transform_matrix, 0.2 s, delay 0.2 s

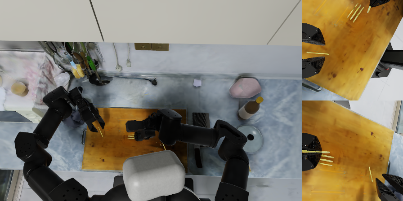R 333 95 92, -9 46 -89, 98 20 0, 1. L 371 292 95, -39 -26 -88, -55 84 -1, 25. Camera 62 -10 1304, 37 2 -93, 3 -100 -1
right matrix: -0.183 0.979 -0.093 0.333 0.866 0.205 0.456 0.095 0.465 0.003 -0.885 0.092; gripper: 0.001
left matrix: -0.739 -0.549 -0.391 0.371 -0.482 0.836 -0.263 0.292 0.471 -0.005 -0.882 0.095; gripper: 0.025

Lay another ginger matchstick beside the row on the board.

right matrix: -0.094 0.994 -0.048 0.331 0.879 0.106 0.464 0.105 0.467 0.001 -0.884 0.069; gripper: 0.000
left matrix: -0.756 -0.514 -0.404 0.372 -0.451 0.857 -0.248 0.298 0.474 -0.006 -0.881 0.069; gripper: 0.024
